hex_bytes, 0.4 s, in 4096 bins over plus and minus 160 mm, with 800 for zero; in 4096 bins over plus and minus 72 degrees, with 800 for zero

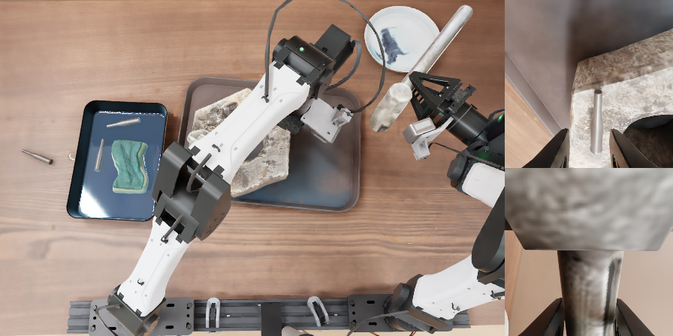R 298 695 382, -72 -1 70, 0 -100 -1, 31. L 76 778 356, -4 98 18, -49 13 -86, 26. Camera 913, 0 95 30, 100 -1 0

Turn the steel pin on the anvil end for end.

800800800800800800FFF8318249167B67F880BBA3
